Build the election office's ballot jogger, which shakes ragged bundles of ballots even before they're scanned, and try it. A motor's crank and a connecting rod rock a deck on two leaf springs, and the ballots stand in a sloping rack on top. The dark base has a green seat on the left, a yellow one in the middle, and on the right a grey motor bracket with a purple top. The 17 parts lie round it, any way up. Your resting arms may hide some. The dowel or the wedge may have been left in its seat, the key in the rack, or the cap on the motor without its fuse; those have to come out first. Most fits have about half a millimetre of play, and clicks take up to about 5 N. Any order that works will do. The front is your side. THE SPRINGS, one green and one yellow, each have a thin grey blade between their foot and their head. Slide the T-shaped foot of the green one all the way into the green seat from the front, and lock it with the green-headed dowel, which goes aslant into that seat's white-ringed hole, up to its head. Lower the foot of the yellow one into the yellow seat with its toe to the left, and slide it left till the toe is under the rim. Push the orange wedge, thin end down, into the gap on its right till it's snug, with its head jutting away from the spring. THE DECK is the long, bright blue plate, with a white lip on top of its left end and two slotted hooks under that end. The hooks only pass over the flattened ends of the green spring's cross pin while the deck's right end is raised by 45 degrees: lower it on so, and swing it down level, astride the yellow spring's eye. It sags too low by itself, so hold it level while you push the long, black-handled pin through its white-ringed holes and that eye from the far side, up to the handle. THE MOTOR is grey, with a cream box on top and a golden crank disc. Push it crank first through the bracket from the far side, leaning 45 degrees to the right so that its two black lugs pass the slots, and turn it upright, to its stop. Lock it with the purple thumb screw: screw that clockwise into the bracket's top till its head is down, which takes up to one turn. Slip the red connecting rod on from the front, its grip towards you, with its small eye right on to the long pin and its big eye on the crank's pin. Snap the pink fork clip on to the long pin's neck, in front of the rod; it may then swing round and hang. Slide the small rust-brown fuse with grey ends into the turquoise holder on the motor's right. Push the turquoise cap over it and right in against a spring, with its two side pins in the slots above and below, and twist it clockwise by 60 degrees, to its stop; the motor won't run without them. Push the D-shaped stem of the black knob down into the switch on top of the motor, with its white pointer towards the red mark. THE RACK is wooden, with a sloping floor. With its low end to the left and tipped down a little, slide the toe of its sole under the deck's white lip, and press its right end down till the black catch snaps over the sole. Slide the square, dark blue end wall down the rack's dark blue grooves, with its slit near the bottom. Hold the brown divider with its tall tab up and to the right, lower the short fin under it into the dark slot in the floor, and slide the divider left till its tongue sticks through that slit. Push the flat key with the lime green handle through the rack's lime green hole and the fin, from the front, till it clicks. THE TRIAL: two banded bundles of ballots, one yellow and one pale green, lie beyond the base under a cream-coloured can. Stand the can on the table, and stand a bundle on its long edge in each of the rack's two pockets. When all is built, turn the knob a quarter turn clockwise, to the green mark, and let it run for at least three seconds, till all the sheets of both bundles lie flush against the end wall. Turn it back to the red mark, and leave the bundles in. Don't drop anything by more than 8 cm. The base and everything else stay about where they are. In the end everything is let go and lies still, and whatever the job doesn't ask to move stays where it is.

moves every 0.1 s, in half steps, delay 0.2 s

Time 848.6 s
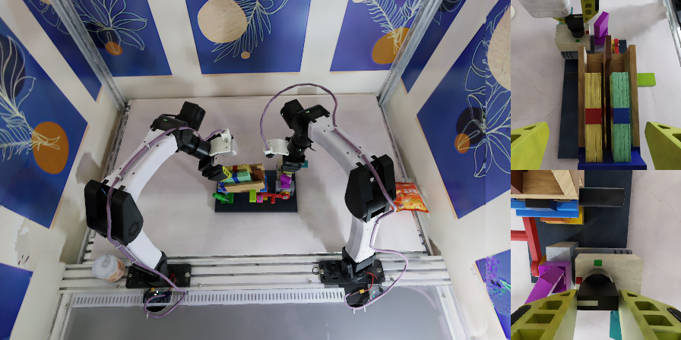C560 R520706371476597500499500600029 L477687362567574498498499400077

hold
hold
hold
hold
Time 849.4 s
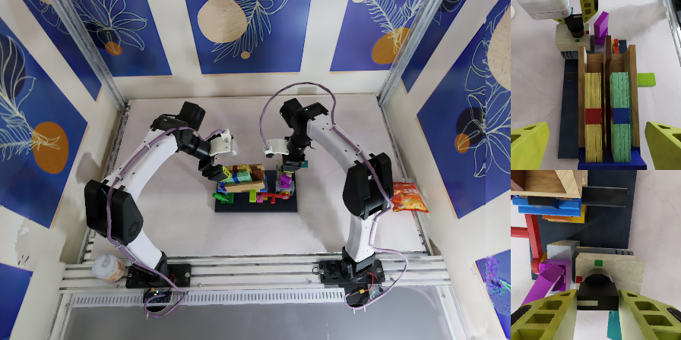C560 R520706371477597497496502600030 L477687362567574498498499400077

R500500491500502500500 L476476491
R506490487498504499500 L473466496
R514482485496504498500 L475462497
R518464482495504497500 L480466499502502496500
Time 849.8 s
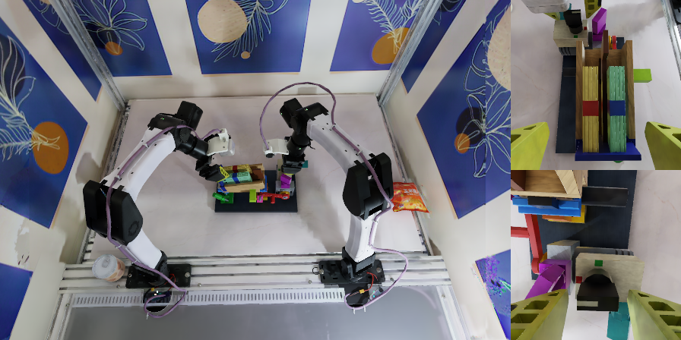C560 R520706371477597497496502600045 L475686362566575497498498400077

R520448485 L487472500502502496500
R514448489 L494482499
R512454488 L499486497
R511462485 L501490498
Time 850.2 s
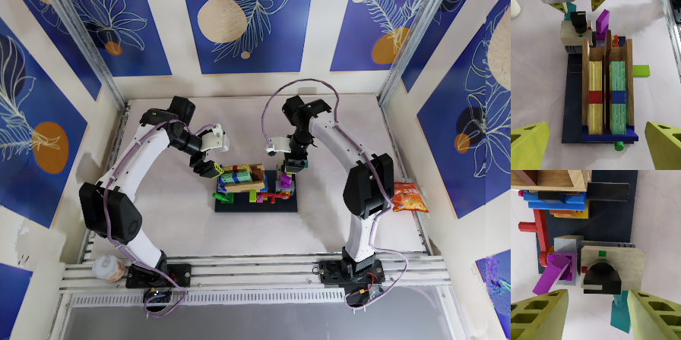C560 R522702371477597496497503600045 L472682363566575498499499400077

R510460489 L501494498
R508466493 L501494498
R507476490 L503494499
R505482494500500500500 L502494501
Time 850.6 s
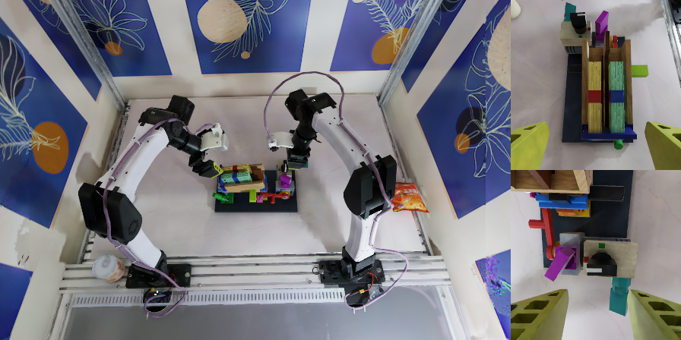C560 R523696371477597496497503600045 L471681363566575498498499400077

R503486499 L502496501
R500482504504500502500
R499482506 L500504500
R499488502 L500504500
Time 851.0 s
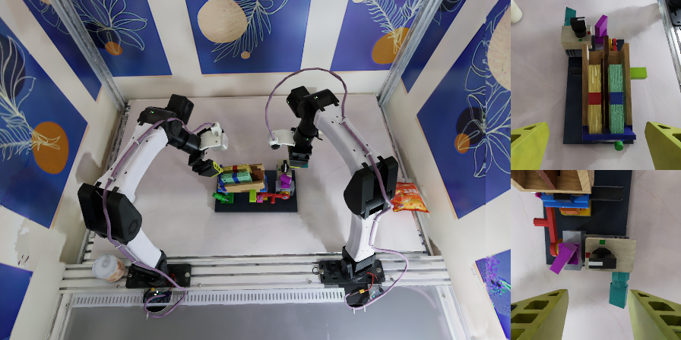C560 R524693371477597497497503600045 L472680363567574498498500400077

R499494497 L500506500
R500496496 L500504500
R500498496 L500504500
L500504500
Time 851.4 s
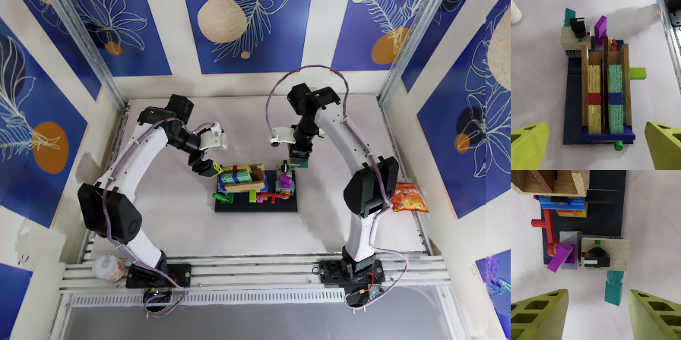C560 R524692372476597498497501600045 L472680362567574498497500400077

L500504500
L500504500
L500504500
L500504500
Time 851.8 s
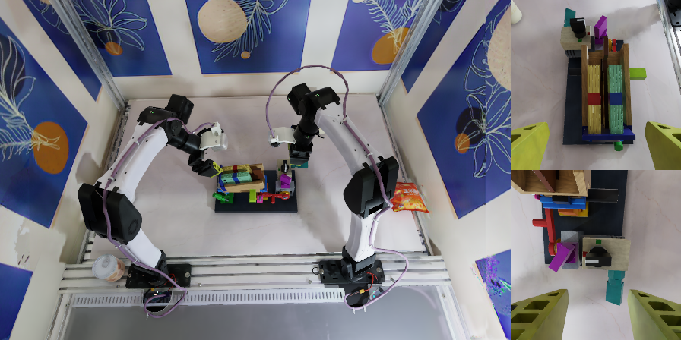C560 R524692372477597498497502600045 L472680362567574498497500400077

L500504500
L500504500
hold
hold
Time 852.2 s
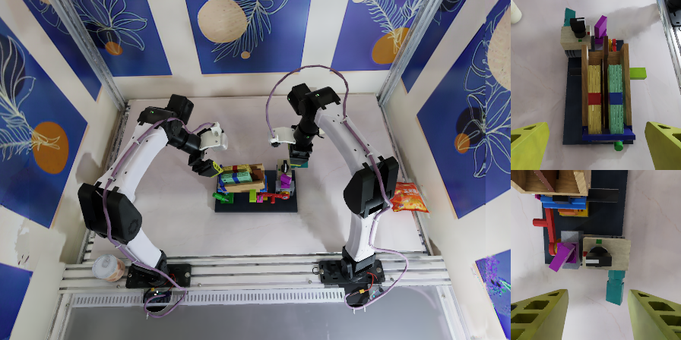C560 R524692372477597498497502600045 L472680363567574498497499400077

hold
hold
hold
hold
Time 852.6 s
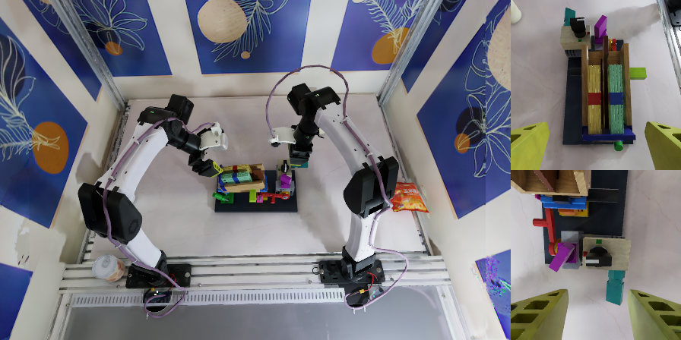C560 R524692372477597498497502600045 L472680363567574498497499400077

hold
hold
hold
